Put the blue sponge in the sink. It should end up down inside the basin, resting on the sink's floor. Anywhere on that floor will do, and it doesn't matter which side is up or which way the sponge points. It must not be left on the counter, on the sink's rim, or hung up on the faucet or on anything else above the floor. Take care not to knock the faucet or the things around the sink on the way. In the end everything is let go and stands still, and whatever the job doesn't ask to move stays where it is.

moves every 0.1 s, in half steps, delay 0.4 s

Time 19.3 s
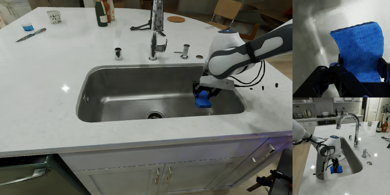C543 R579641393500600497402501520054e627512306

R479596523
R481598523
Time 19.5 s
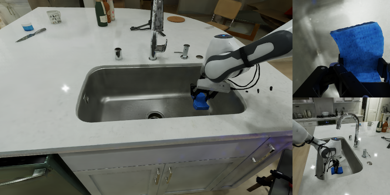C543 R578646394500600497402501520054e625516308

R483590521
R485582521
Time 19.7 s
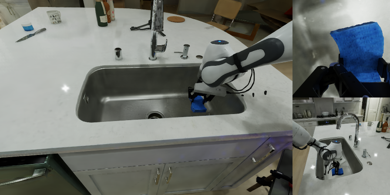C543 R577654395500600497402501520054e623520311

R487570518
R489560518
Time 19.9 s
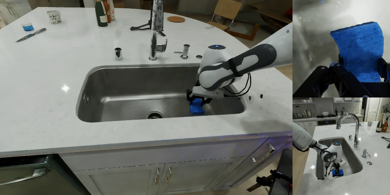C543 R576658395500600497402501520054e622523313

R490552516
R490546514
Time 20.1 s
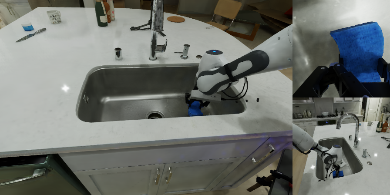C543 R576663396500600497402501521054e621527314

R492542513
R492540513
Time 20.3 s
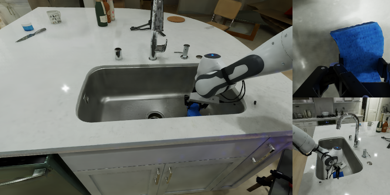C543 R576667396500600497402501521054e620529315

R492540511
R492542511
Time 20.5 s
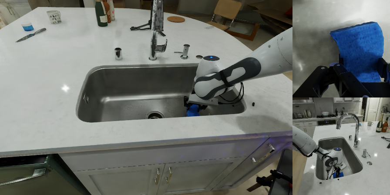C543 R576669396500600498402501521054e620531316

R492536511
R494532511
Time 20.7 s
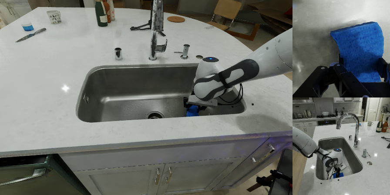C543 R576671396500600498402501521054e620532317

R494526511
R494522511
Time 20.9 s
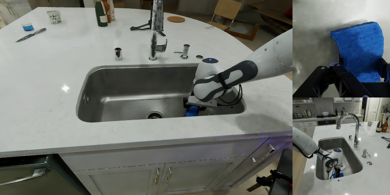C543 R575672396500600498402501521054e619533317

R494520511
R494520511
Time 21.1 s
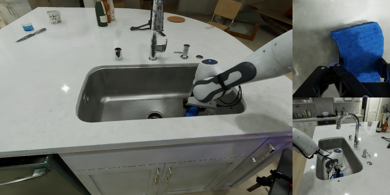C543 R575673396500600498402501521054e619534317

R495518509
R497516505
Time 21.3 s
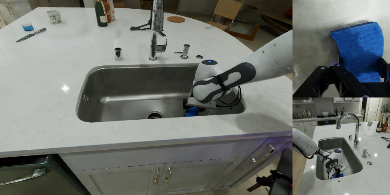C543 R575673396500600498402501521054e619534317

R497512505
R498510502
